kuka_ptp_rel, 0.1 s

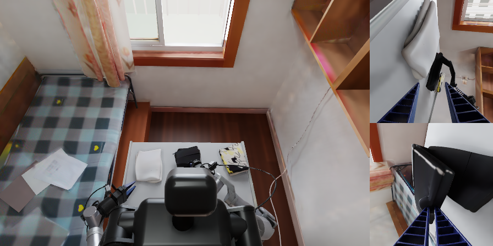R joints -14 -34 38 -126 -7 59 32, 394 -54 145, 69 31 -65, -59 -26 -76, 10. L joints 19 26 15 -83 119 59 103, 297 294 84, 77 -56 -31, 30 -11 95, 46. Camera -118 -3 1355, 56 -1 -83, -1 -100 1

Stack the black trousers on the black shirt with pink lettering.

R: PTP_REL {A1 2.60, A2 0.36, A3 0.98, A4 1.26, A5 2.94, A6 -2.90, A7 0.30}
R: GRIP(0.0)
L: GRIP(44.9)
